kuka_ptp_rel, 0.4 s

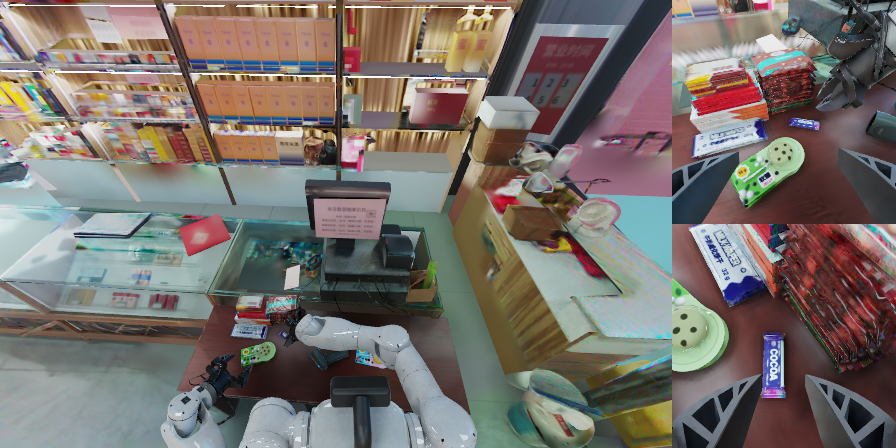R joints -29 -97 -7 -63 86 40 -24, 408 253 80, 30 45 -84, 83 -55 0, 34. L joints 123 -80 -154 -121 2 29 -84, 249 412 216, 75 -31 -59, -37 -93 1, 90. Camera -67 49 1290, 70 0 -72, 0 -100 0

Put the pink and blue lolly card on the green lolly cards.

R: PTP_REL {A1 -0.19, A2 1.49, A3 0.35, A4 -2.55, A5 0.57, A6 -0.07, A7 -2.10}
R: GRIP(74.0)
